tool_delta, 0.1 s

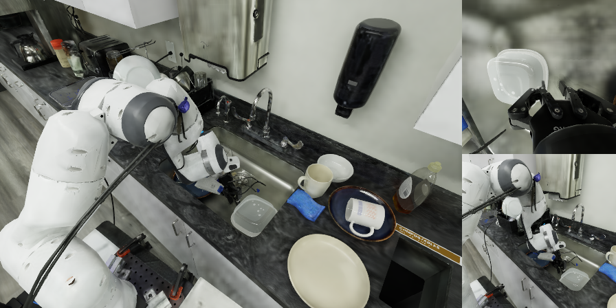R 15 863 581, 35 90 -27, -69 44 57, 40. Camera 744, 0 70 71, 100 0 0

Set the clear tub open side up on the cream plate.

R498468482529502500499
